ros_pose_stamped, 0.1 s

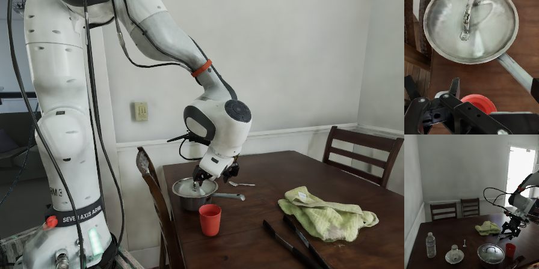R 384 -136 164, 28 53 -80, 87 -49 -2, 88. Camera -137 -623 498, 68 70 -22, 71 -71 -3
pose: {position: {x: 0.3844, y: -0.1361, z: 0.1644}, orientation: {x: -0.820, y: -0.477, z: -0.267, w: 0.167}}
gripper: {position: 0.0880}

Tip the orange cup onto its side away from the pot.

pose: {position: {x: 0.3611, y: -0.1651, z: 0.1567}, orientation: {x: -0.808, y: -0.469, z: -0.308, w: 0.180}}
gripper: {position: 0.0884}
